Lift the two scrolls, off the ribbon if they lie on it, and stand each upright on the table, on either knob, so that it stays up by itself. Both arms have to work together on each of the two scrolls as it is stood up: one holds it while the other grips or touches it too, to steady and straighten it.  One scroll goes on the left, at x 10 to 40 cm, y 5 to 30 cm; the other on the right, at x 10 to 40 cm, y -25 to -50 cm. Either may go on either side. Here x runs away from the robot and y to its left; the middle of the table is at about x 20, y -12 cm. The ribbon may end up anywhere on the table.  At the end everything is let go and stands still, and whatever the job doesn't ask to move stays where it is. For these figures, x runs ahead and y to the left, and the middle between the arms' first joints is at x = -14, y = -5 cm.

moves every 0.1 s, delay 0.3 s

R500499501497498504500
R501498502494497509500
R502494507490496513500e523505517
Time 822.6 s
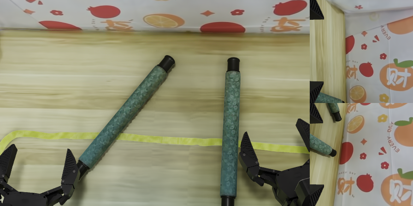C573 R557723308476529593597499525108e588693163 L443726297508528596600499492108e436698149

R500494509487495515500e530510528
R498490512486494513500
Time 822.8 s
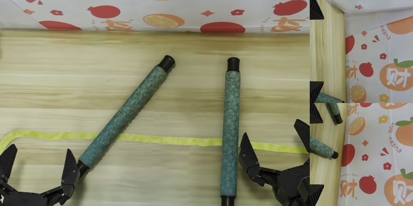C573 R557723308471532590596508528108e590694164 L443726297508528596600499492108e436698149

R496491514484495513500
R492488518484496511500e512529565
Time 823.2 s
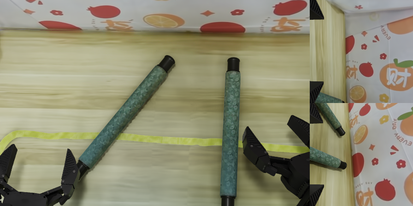C573 R553723310455546577588538530108e597701179 L443726297508528596600499492108e436698149

R476491524481499507495
R463495522479499505489e516495576
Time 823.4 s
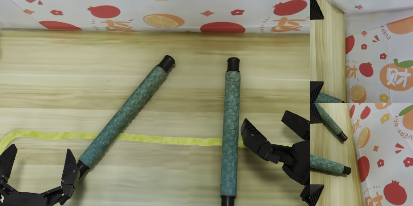C573 R550723312449553568584548525108e599707194 L443726297508528596600499492108e436698149

R458500522478501502491e514487572
R449505515477502498484
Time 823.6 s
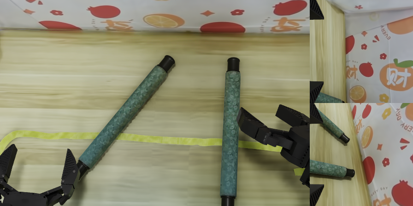C573 R546722316447560560582555517105e601709209 L443726297508528596600499492108e436698149

R445506513478504496488
R440506509480505494484
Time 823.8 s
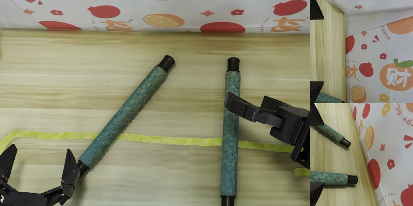C573 R538722321447568550581559506098e602707224 L443726297508528596600499492108e436698149

R439507506481507493489e462490555
R440508501483508491487e483472559
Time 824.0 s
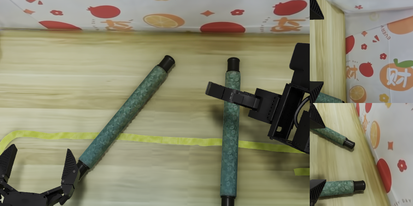C573 R528724323452578540583555492089e598707237 L443726297508528596600499492108e436698149

R447512497484509487492
R453515492486510485492
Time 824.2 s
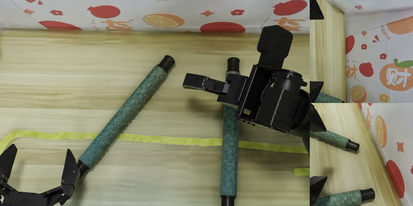C573 R516726325458586530584549478081e591704248 L443726297508528596600499492108e436698149

R456515490488510484495
R460516485488510483500e454442552
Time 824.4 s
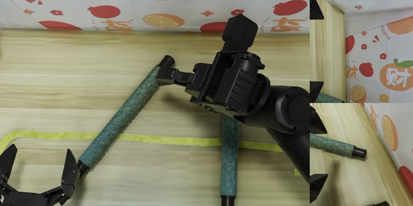C573 R505729324467592521585539465074e587697261 L443726297508528596600499492108e436698149

R463515483489511483500e441447539
R473512488493509485500
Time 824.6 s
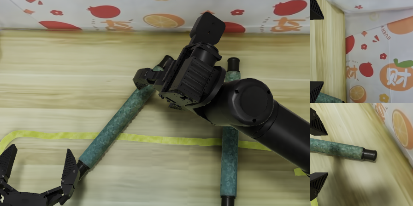C573 R495733321478597513585525454071e581686273 L443726297508528596600499492108e436698149

R479509490495507489500
R490506494497504494500
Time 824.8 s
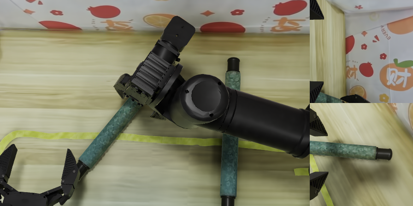C573 R489736317487599506584514447070e573678279 L443726297508528596600499492108e436698149

R497501499
hold
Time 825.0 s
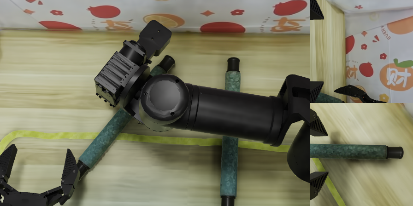C573 R483739314498600500580501440070e561671283 L443726297508528596600499492108e436698149

hold
hold
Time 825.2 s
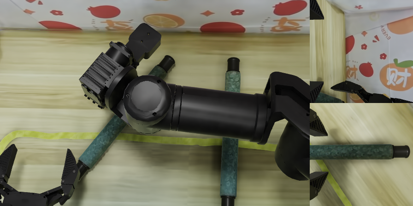C573 R482739313500600500580500440070e558670283 L443726297508528596600499492108e436698149

R499507501
R498514502
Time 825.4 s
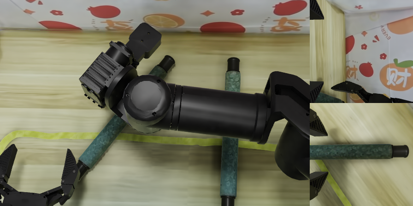C573 R482739314500600500580500440070e558670283 L443726297508528596600499492108e436698149

R498521501
R499524500e497498501
R500522499e498495502
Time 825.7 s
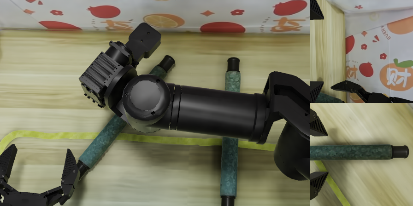C573 R482741314500600500580500440070e557671283 L443726297508528596600499492108e436698149

R502516502
R501510501501501500475
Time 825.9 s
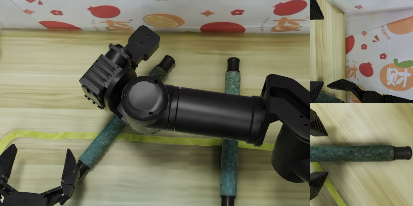C573 R481747314500600499580500440070e556671283 L443726297508528596600499492108e436698149

R500506499500500500475
R500503500500500500460
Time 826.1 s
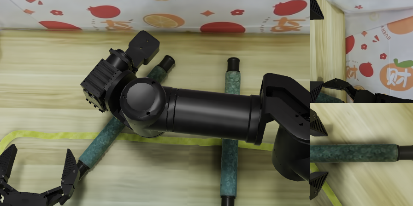C573 R482750314500600500580500440070e556671283 L443726297508528596600499492108e436698149

R500501500500500500464e500493503
R499501499500500501475e501493503
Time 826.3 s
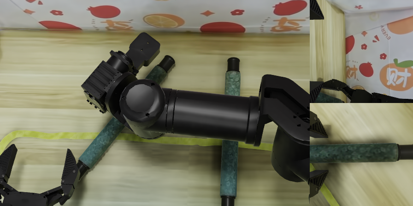C573 R482751314501600500580500440051e556671283 L443726297508528596600499492108e436698149

R500499501501500500484
R500500501501500500484
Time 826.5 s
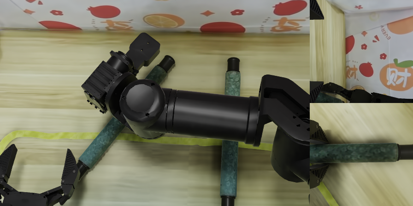C573 R482751314500600500579500439033e556670283 L443726297508528596600499492108e436698149

R500500500500500500484
hold
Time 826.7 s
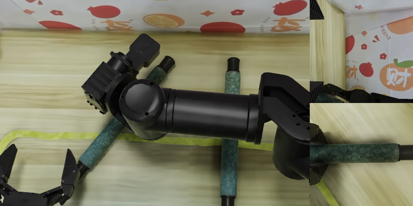C573 R482751314500600500579500439033e556670283 L443726297508528596600499492108e436698149

hold
hold
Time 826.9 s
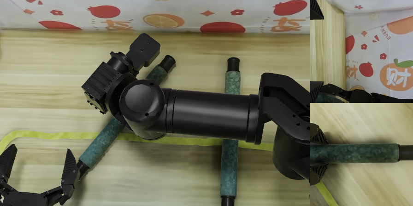C573 R482751314500600500579500439033e556670283 L443726297508528596600499492108e436698149

hold
hold
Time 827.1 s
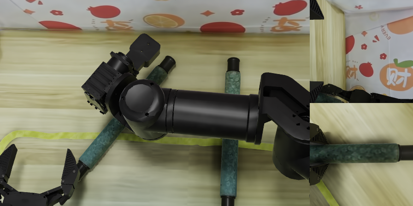C573 R482751314500600500580500439033e556669283 L443726297508528596600499492108e436698149

R500486500
R500472500
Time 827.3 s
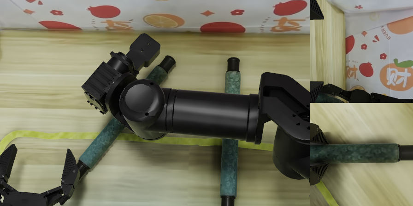C573 R482751314500600500579500439033e556669284 L443726297508528596600499492108e436698149

R497456504506494497490 Le481495501
R496448505512489493490 Le477494501
R491455503515485492490 L502502499
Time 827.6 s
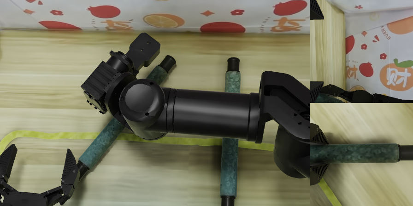C573 R482746314501600500580499439033e556667284 L443726297508528596600499492108e434698149

R490467501516483492490
R491474499516482492490e487463503
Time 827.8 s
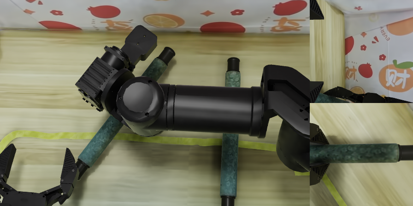C573 R482736315505600508584500445033e555661286 L442726297508528596600499492108e432698149

R491474499516482493490e488459502 Le483495502
R491471505517482494490 Le482495502
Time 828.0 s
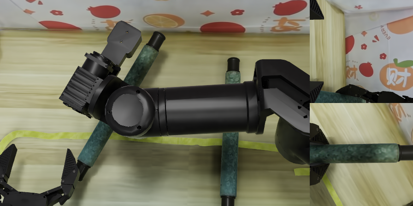C573 R479729315509597520590501456033e553655287 L443726297508528596600499492108e431697149

R489473507517482495490
R488475510517482496490
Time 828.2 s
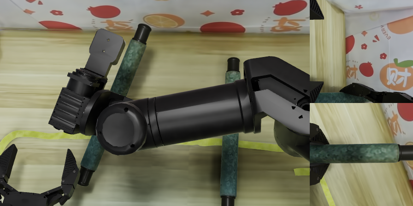C573 R477724315510594532595500468033e551648287 L442726297507527596600499493108e430697149

R487476512517482498490e496469498
R488478510517483499490e499470497
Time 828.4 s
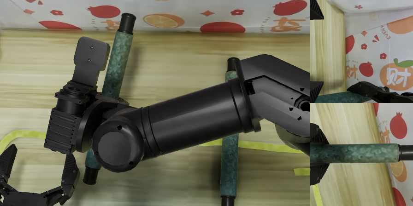C573 R475718316508589545598500481033e549642287 L443726297508528596600499492108e428696150

R489477508518483499490
R489481505517482500490
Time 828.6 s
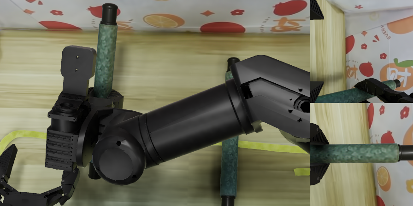C573 R472714318502583556600501494033e549637287 L443726297508528596600499492108e428696150

R489484504516482502490 Le493498501
R491488504516483503490 Le493498501
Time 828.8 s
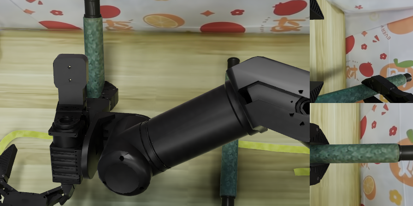C573 R469709320495575566600501507033e549632287 L443726297508528596600499492108e427696150

R491490504516483503490
R491494504515483504490e518513505
